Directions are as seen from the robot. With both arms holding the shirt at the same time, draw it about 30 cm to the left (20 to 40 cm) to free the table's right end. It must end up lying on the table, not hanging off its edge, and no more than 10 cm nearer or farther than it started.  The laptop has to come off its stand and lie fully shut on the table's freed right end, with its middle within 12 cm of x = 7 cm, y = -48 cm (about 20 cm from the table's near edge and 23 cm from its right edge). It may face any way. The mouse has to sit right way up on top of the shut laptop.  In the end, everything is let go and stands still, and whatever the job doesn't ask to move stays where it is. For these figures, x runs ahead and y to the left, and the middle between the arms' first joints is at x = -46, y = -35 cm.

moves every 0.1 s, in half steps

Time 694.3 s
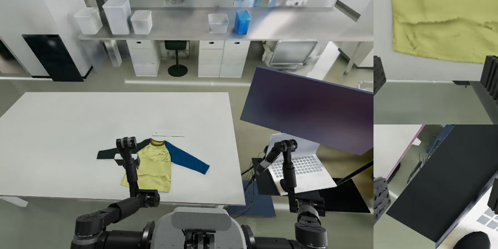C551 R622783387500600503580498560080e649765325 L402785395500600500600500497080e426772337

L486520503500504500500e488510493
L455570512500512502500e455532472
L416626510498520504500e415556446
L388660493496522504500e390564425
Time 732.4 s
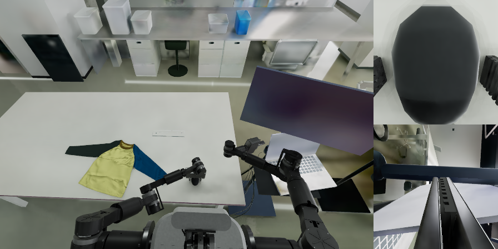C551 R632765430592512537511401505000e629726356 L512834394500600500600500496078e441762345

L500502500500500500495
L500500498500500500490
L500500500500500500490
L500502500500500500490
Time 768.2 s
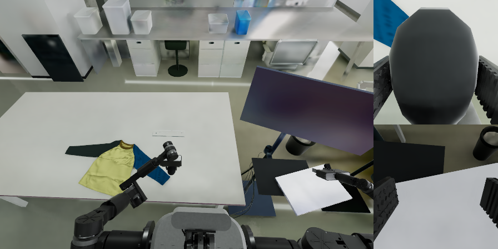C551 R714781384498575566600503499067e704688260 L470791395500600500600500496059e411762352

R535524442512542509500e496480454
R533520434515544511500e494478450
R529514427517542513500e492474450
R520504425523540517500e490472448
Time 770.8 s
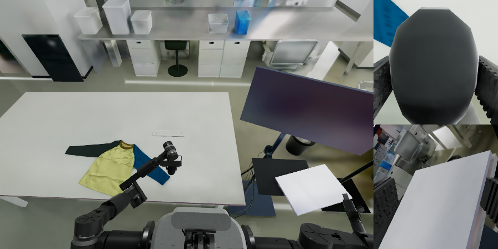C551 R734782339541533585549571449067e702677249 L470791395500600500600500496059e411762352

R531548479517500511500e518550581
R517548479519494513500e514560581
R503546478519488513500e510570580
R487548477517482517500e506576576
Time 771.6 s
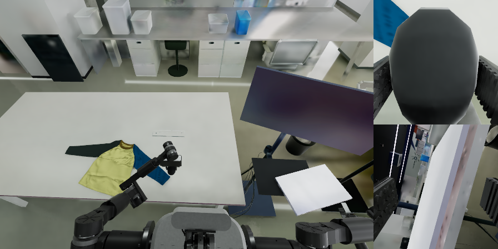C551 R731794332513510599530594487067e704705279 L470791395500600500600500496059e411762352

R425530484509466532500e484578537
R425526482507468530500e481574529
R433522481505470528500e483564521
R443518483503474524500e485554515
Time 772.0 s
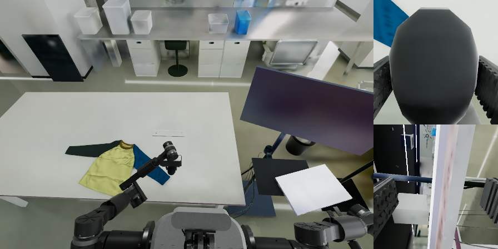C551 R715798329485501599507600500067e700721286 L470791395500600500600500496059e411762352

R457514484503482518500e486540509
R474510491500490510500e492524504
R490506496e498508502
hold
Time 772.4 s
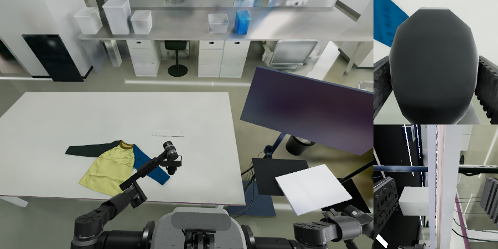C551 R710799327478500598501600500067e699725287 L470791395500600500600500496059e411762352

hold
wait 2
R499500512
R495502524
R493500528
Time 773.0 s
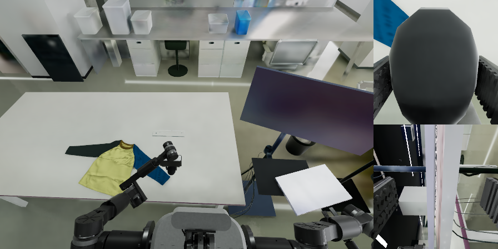C551 R710800329478500598501600500067e699725288 L470791395500600500600500496059e411762352

R493500528
R493500528
R495500520
R495498520
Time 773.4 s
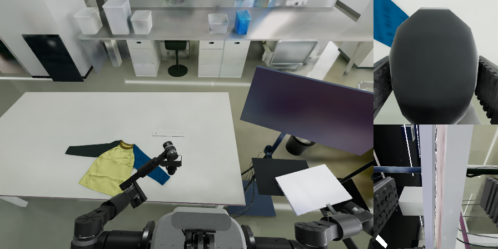C551 R709800334478500598501600500067e699724290 L470791395500600500600500496059e411762352

R493500526
R493500528
R493498528
R493498528
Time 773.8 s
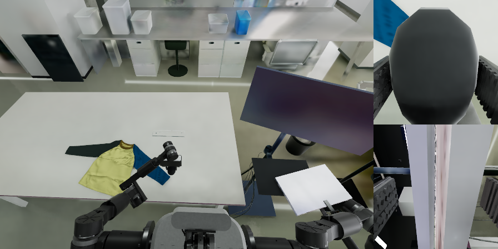C551 R707800340478500598501600500067e699722292 L470791395500600500600500496059e411762352

R493498528
R495498520
R495498514
R496498510
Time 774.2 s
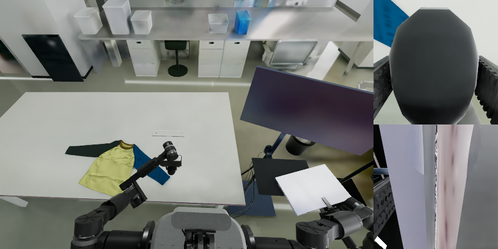C551 R706800344478500598501600500067e698721293 L470791395500600500600500496059e411762352

R496498510
R498500506500500500460
R500500502502500500460
R500500500500500500460
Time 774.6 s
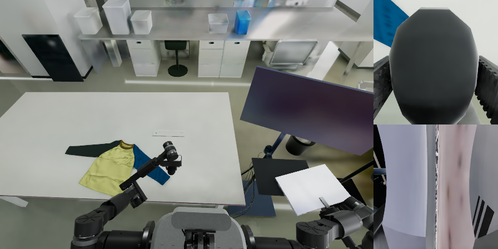C551 R706800345478500598500600501030e698721294 L470791395500600500600500496059e411762352

R498502500500500500467
R500498500500500500472
R500500500500500500472
R500498502500500500472
R500496500500500500490
R500490500502500502490
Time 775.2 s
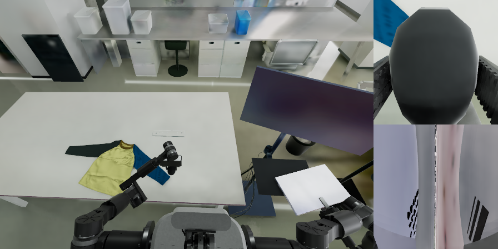C551 R706800345478500598500600500028e698720294 L470791395500600500600500496059e411762352

R500482498504500502490
R500474498506500502490
R504462492
R505452488504500500490
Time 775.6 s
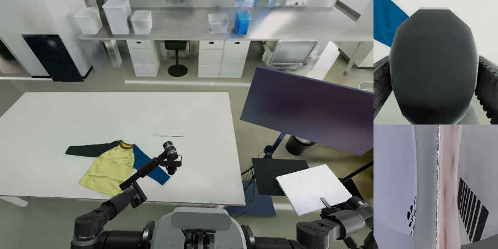C551 R705796344477498597499600502029e699718293 L470791395500600500600500496059e411762352

R509444486
R507442484
R507452488504502500490
R508466494
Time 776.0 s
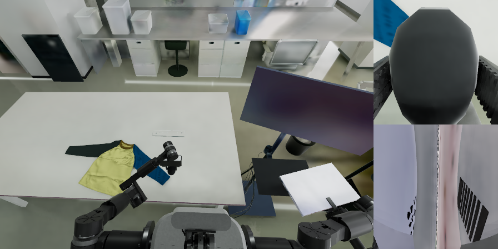C551 R706785340477496597499600504029e702708290 L470791395500600500600500496059e411762352

R504484496
R502492500
hold
hold
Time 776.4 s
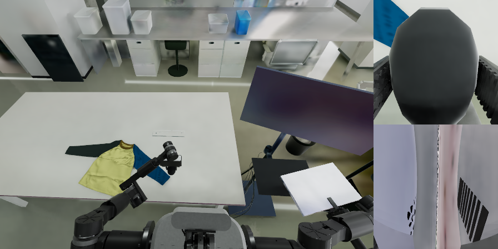C551 R706784340478496597499600504029e702707289 L470791395500600500600500496059e411762352

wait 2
R492502502e498504502
R468508504504500502490e496512510
R436518507e491524520
R406526508504500502490e487532529
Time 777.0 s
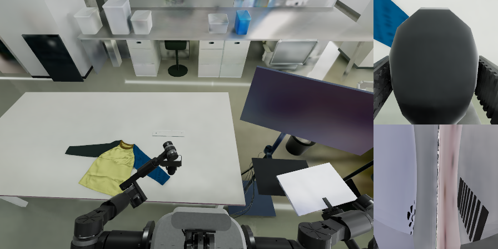C551 R698786340478493597500600507029e701710292 L470791395500600500600500496059e411762352

R382524508506502504490e484542535
R366522506506504506490e478548539
R354518503504504506490e474554543
R350508499502506506490e468556546
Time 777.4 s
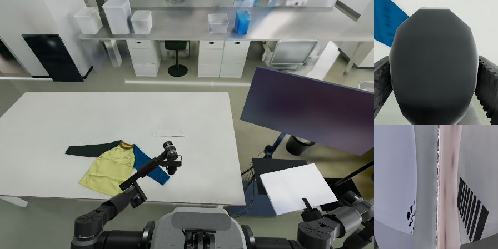C551 R673789341481489598500599511029e697718299 L470791395500600500600500496059e411762352

R352500495500508506490e466556544
R359492493496508504490e464556542
R371484490494506504490e462550540
R385478489494506504490e464548536
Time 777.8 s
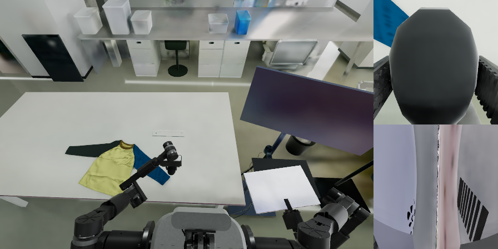C551 R642787340489491599501600510029e690730308 L470791395500600500600500496059e411762352

R403478489492504502490e465542530
R423480490492502502490e471532523
R444484493494502502490e477526517
R466490494496502502490e486516511
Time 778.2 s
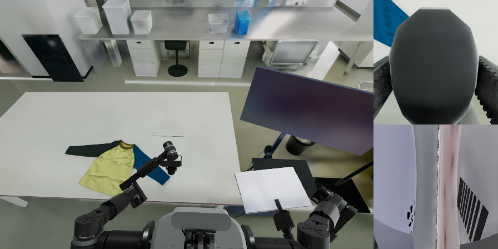C551 R628783338491495600501600505029e684736313 L470791395500600500600500496059e411762352

R486496497e494506504
hold
hold
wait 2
R490502504e494506506
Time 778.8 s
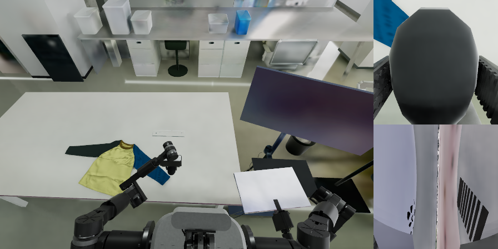C551 R626783338492496600500600504029e682738314 L470791395500600500600500496059e411762352

R463508516502500498490e473526519
R425514528506500498490e442554535
R388520535508500502490e408578546
R356520539508502502490e380592552
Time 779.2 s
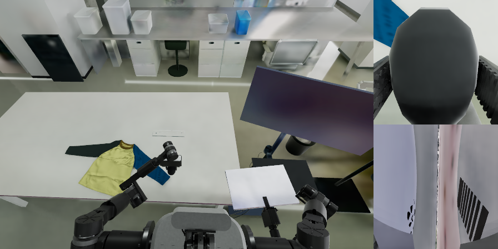C551 R609786344493492599503600508029e668749320 L470791395500600500600500496059e411762352

R333512534506504504490e354594549
R319502525504506506490e336590540
R312490513500508506490e325580528
R318480501496508506490e323564516
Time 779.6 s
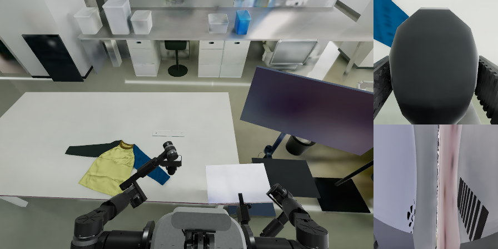C551 R574786349500490600504599510029e636766328 L470791395500600500600500496059e411762352

R335472492492508506490e334546506
R361470487492506506490e358530497
R393472485494504506490e390518493
R435480489496502504490e434508495
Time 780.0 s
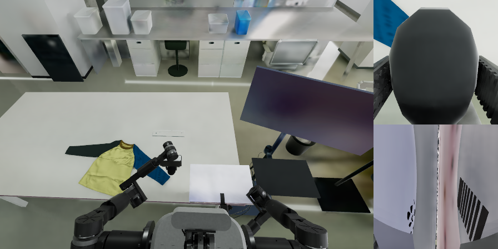C551 R548781347505495600501600505029e610773328 L470791395500600500600500496059e411762352

R474492495e474502497
R494498498
hold
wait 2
R496512500e500504496
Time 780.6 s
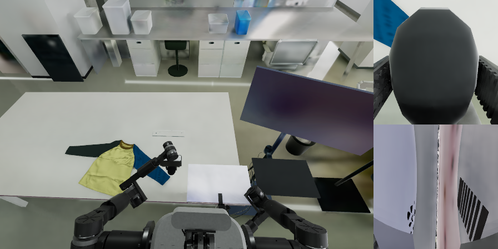C551 R546780347505496600500600504029e607773328 L470791395500600500600500496059e411762352

R490546500e499514484
R484588501e498526468
R486620501e498534454
R496638498e499538446
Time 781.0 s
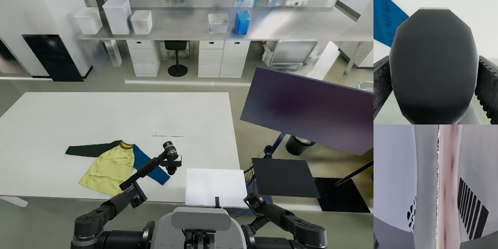C551 R544801347505496600500600504028e607779320 L470791395500600500600500496059e411762352

R506642496498500498490e499538442
R516632495e499532446
R520604495498500498490e498524456
R514562493e499514472
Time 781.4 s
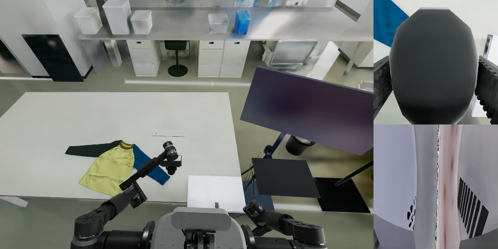C551 R546825347505497600500600503029e607785311 L470791395500600500600500496059e411762352

R506522496e499506488
R500504498
hold
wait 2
R500506500498500498490
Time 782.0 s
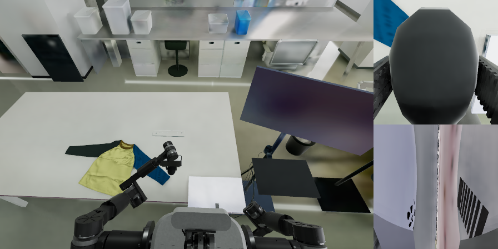C551 R547828346505498600501600502029e607785309 L470791395500600500600500496059e411762352

R500512500
R500514500498500500490
R500516500496500500490
R500514500
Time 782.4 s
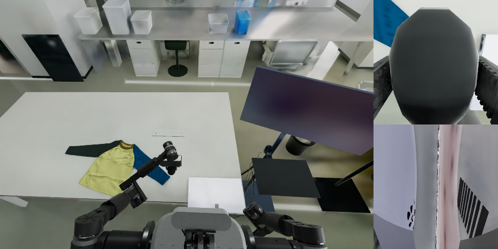C551 R547831346505500600501600500029e606786308 L470791395500600500600500496059e411762352

R500512500
R500508500498500498524
R500502500498500498524
R502502500500500500516
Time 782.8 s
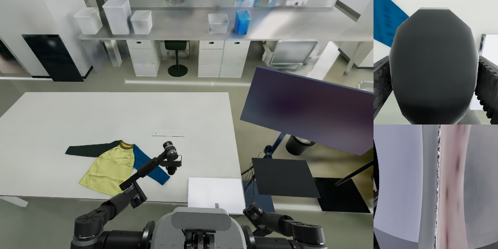C551 R547832346505500600501600500052e606786308 L470791395500600500600500496059e411762352

hold
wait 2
R499500488
R497500476
R497502470
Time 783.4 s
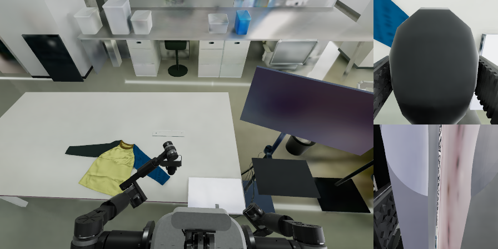C551 R547831344505499600501600501052e606787307 L470791395500600500600500496059e411762352

R497502470
R497502470
R497502472e503512474
R497502480498500500500e505510478
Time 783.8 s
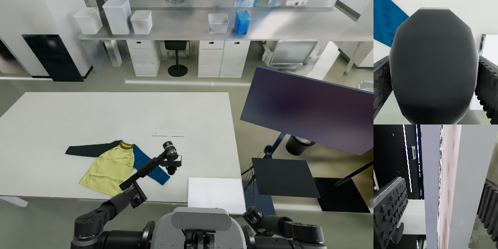C551 R546831338505499600500600501052e605788303 L470791395500600500600500496059e411762352

R499502480
R499500478
R499500478
R497500482
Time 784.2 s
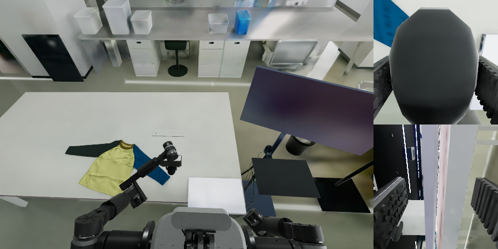C551 R546831335505500600501600500052e605789300 L470791395500600500600500496059e411762352

R497500484
R497498484
R499498484
R499500486
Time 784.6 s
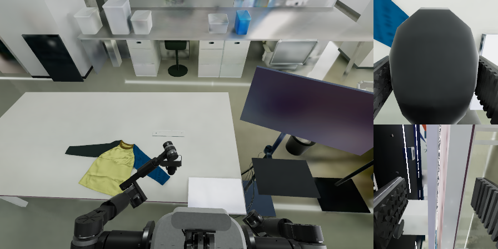C551 R546831332505500600501600500052e605790298 L470791395500600500600500496059e411762352

R497500488
R498500490e505506484
R500500492e507506484
R504486494
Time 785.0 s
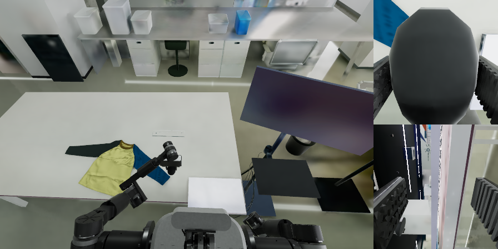C551 R545830329505500600501600500052e605791296 L470791395500600500600500496059e411762352

R500470494
R500480498
R500496500
hold
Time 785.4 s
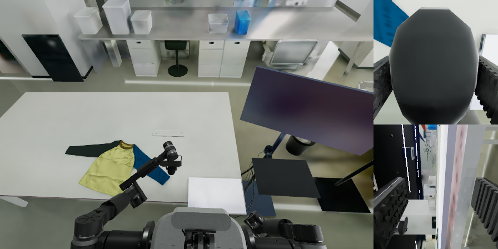C551 R545827328505501600501600499052e606790297 L470791395500600500600500496059e411762352

hold
R500500506
R501500512
R501500518498502500500
R501500520
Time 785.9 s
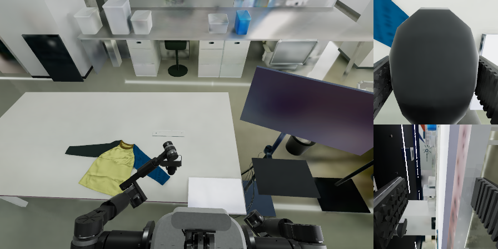C551 R545827331506501600501600499052e606790298 L470791395500600500600500496059e411762352

R501498520
R503498522
R503498522
R501498522
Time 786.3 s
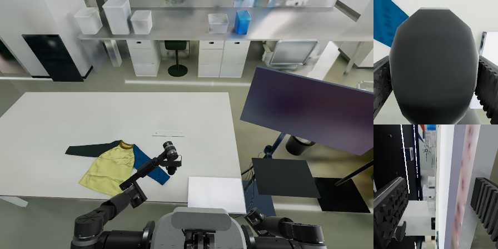C551 R545826334506502600500600498052e607789301 L470791395500600500600500496059e411762352

R503498520
R503498520
R501498520
R501496520
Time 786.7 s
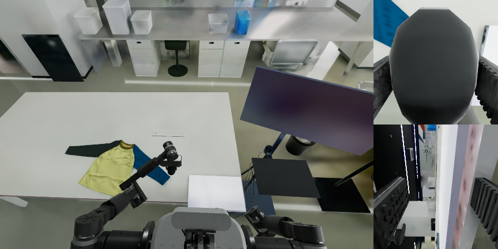C551 R545826338506502600501600498051e608788303 L470791395500600500600500496059e411762352

R500496538e511494516
R503496528
R505500520
R501498520
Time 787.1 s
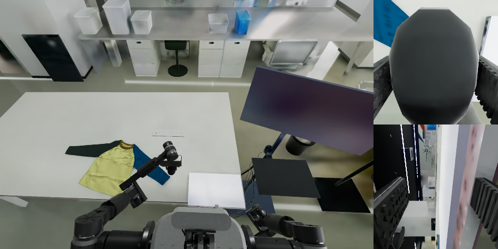C551 R545826343506501600501600498051e609787305 L470791395500600500600500496059e411762352

R501498520
R503498520
R503498520
R503498520
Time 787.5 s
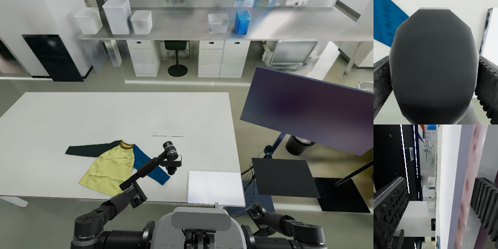C551 R546825347506502600500600498051e610786307 L470791395500600500600500496059e411762352

R501498520
R501498520
R500498534e503492518
R502496532e503492516
